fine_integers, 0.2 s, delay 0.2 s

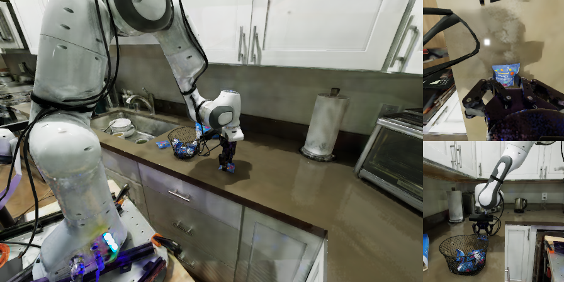R 533 -35 9, 0 0 -100, 96 29 0, 54. Camera -26 -487 501, 63 63 -45, 71 -71 1
53333,-3469,947,18659,25221,10,5389

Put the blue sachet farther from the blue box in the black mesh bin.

53177,-1156,8974,18663,25228,0,1375
